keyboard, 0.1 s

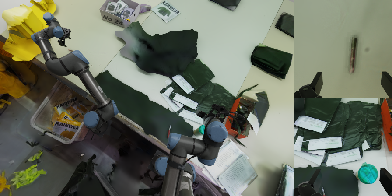R 360 901 206, 25 87 42, 84 2 -54, 88. L -754 1210 989, 1 100 3, -26 3 -97, 88. Camera 1334, 0 94 33, 100 0 0

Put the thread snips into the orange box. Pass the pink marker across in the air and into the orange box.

L> a9 f14 w1 k1 e1
